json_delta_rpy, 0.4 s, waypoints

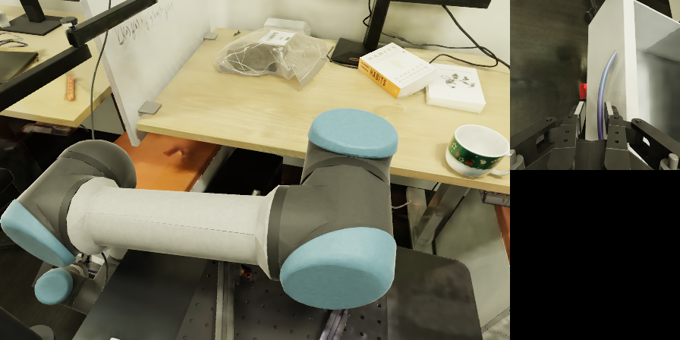R 681 -52 104, 33 -51 -80, -20 -86 47, 24. Camera 82 366 1053, 10 -70 -71, -99 -14 0

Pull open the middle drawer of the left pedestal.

{"arm": {"position": {"x": 6.0, "y": 30.3, "z": 1.4}, "rotation": {"roll": 4.9, "pitch": -6.2, "yaw": 2.4}}}
